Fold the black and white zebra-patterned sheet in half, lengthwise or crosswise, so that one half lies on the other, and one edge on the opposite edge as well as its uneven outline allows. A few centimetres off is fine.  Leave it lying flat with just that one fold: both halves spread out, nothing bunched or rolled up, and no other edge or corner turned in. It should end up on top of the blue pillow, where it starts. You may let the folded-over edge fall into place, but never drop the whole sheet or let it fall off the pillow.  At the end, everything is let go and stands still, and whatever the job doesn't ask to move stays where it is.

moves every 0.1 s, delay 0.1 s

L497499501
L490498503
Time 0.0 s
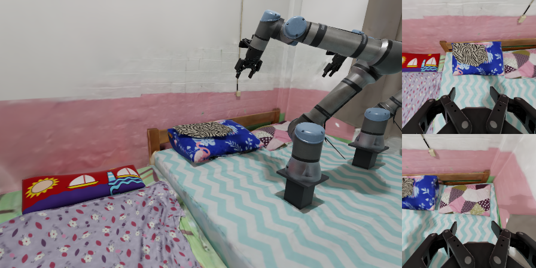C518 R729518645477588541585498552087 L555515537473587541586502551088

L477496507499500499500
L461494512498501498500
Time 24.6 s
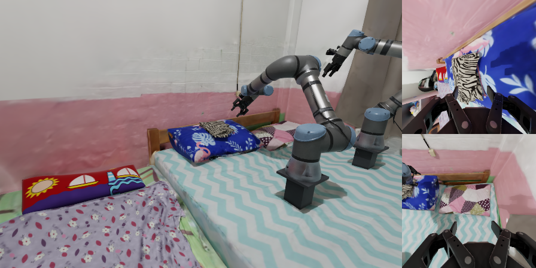C518 R729518645477588541585498552087 L562587643430570486564570531075

L502493501
L501495500
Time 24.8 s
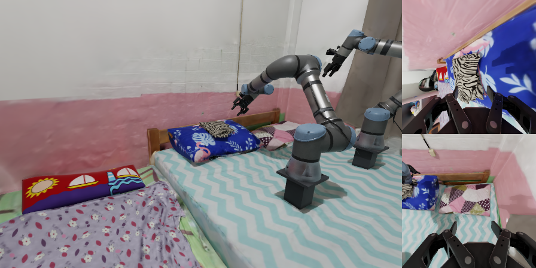C518 R729518645477588541585498552087 L562585643430570486564570531075

L501497500
L501497500
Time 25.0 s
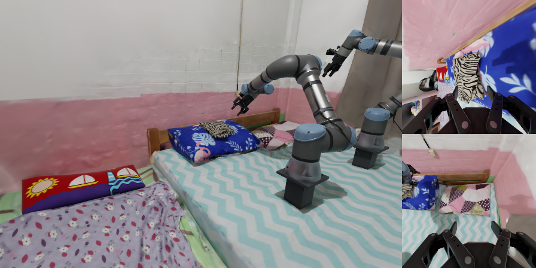C518 R729518645477588541585498552087 L562585643430570486564570531075

L500498501
hold
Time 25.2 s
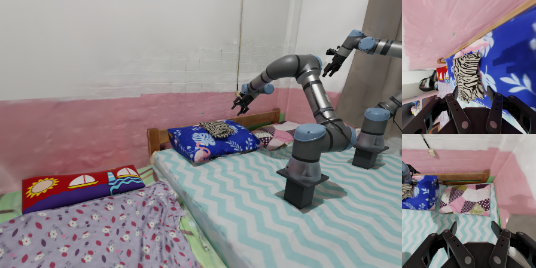C518 R729518645477588541585498552087 L562584643430570486564570531075

hold
hold
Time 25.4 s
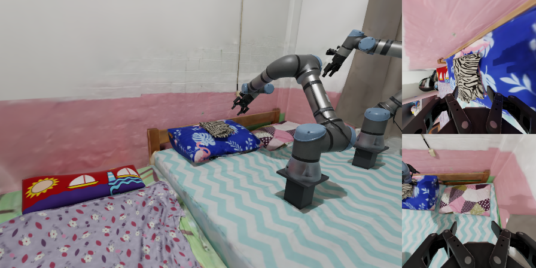C518 R729518645477588541585498552087 L562584643430570486564570531075

hold
hold
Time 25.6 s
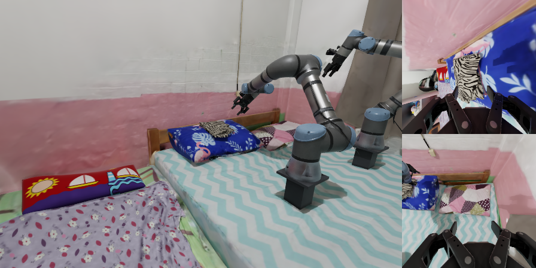C518 R729518645477588541585498552087 L562584643430570486564570531075

hold
hold
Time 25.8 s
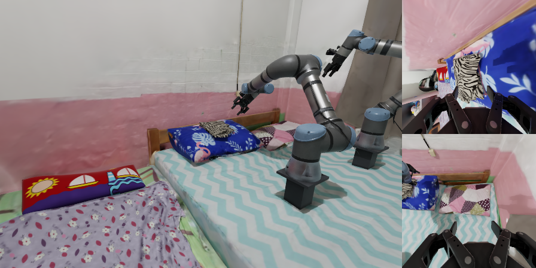C518 R729518645477588541585498552087 L562584643430570486564570531075

hold
hold
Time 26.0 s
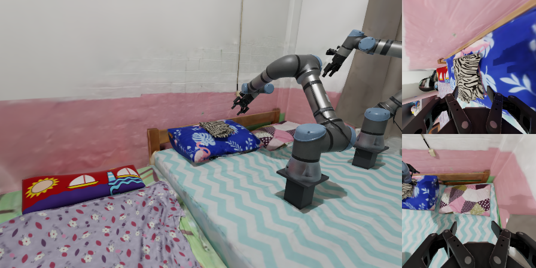C518 R729518645477588541585498552087 L562584643430570486564570531075

hold
hold
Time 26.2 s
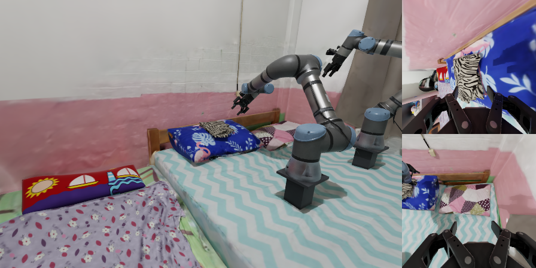C518 R729518645477588541585498552087 L562584643430570486564570531075

hold
hold
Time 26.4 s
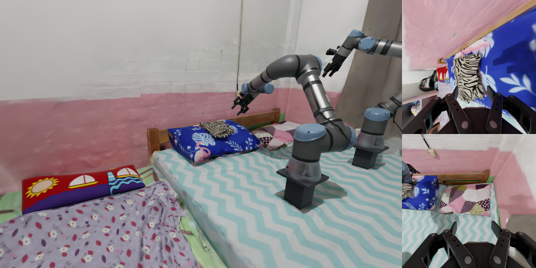C518 R729518645477588541585498552087 L562584643430570486564570531075

hold
hold
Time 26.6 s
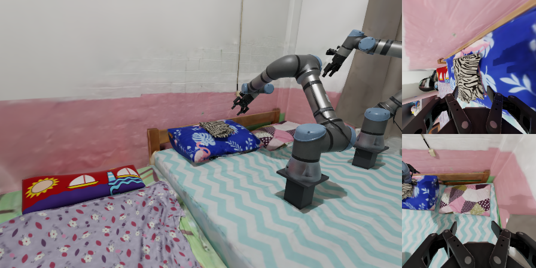C518 R729518645477588541585498552087 L562584643430570486564570531075

done
